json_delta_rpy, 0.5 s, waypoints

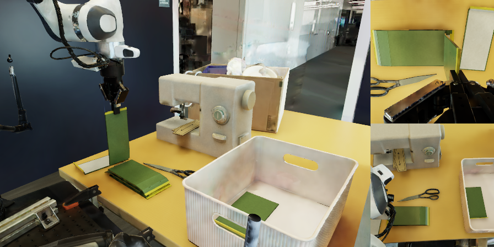R 487 244 227, 0 0 -100, -10 100 0, 4. Camera 73 -566 493, 63 70 -33, 75 -66 0

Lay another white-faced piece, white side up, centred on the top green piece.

{"arm": {"position": {"x": 1.6, "y": 0.3, "z": -0.1}, "rotation": {"roll": 0.0, "pitch": 0.4, "yaw": 0.4}, "grip": 0.00}}
